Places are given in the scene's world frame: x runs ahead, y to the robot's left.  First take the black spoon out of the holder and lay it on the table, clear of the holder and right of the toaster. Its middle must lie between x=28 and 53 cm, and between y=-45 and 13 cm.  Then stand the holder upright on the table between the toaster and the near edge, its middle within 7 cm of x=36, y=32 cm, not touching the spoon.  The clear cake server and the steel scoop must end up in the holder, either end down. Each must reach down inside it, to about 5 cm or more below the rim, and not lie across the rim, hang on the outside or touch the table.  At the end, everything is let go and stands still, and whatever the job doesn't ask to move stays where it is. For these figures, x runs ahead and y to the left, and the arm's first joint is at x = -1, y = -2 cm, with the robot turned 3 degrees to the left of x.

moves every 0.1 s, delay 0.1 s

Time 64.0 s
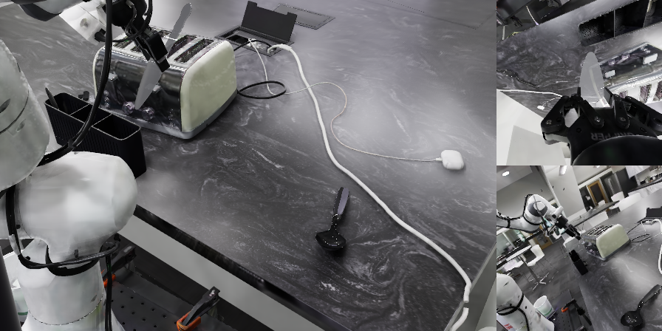C537 R452627503532592523440500580057e435533374

R480499487511497488490
R480500489511497488490
R484502491508497492490
R487502491507497493490
R490502493506497494490
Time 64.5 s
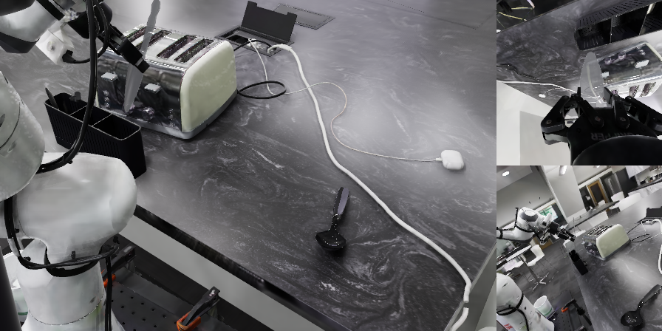C537 R444626500545582535439500579057e431534365

R490502493506497494490
R489503493505497495490
R490503493505497495490
R490503494504497495490
R491503494504497495490
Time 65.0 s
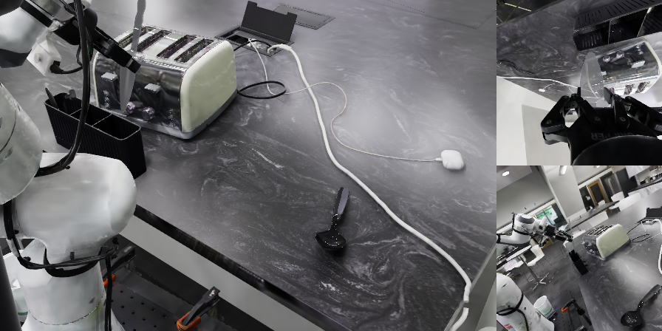C537 R440625499551576540438500578057e429535363

R493504494503498496490
R496504494502498498490
R499504495
R501504495
R501504496
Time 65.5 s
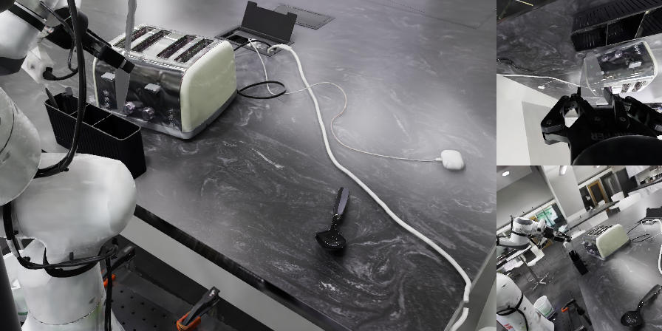C537 R438625498553573543437499578057e427535361

R501505496
R500504497
R499503498
hold
hold
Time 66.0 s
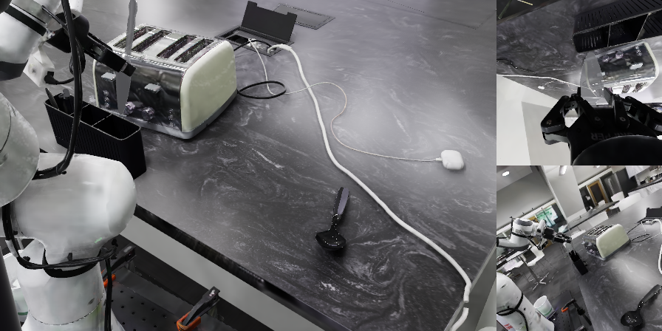C537 R438626497553573544437499578057e426536360

hold
hold
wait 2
R498512499
R495525497
R493538495
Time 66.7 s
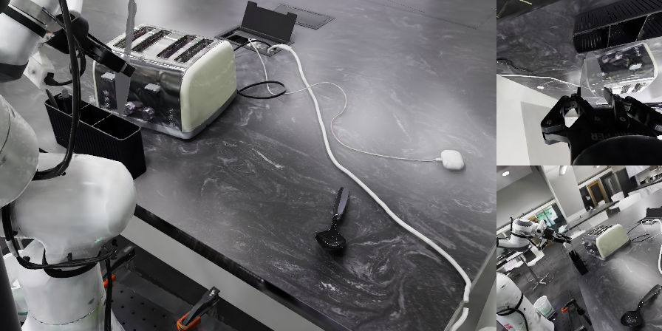C537 R438627497553572545436499577057e426536360

R491548495
R491545496
R491546497500503501490
R491547497500503501490
R492536499501503502490
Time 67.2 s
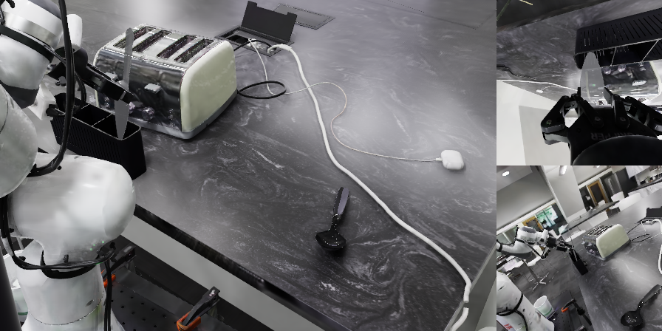C537 R436641494553572545435501576057e424534366

R493530500501502502490
R494524501501502502490
R494519502501502502490
R494517501501502502490
R495513502501502502490
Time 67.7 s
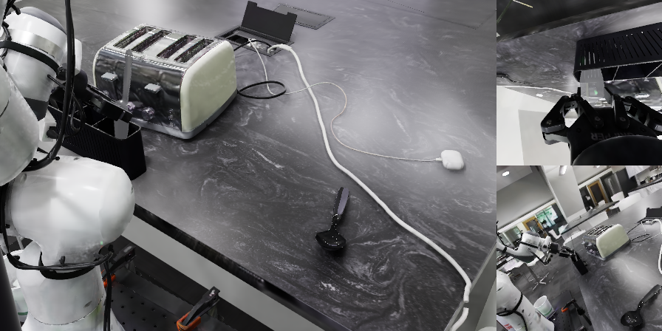C537 R434651493554572544435502576057e423533374

R496510502501502502490
R497507503501502502490
R497505503
R497503503502502501530
R496503504502502501530
